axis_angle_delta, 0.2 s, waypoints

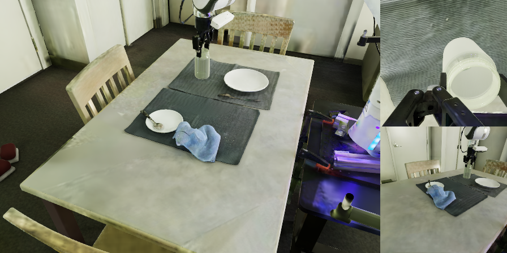R 694 -250 119, 1 0 -100, 19 98 0, 63. Camera 264 914 703, 30 -71 -63, -92 -39 0

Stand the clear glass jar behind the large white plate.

position: -0.2 0.2 -0.4; rotation: 0.32 0.95 0.00 0.6; gripper: 8.8
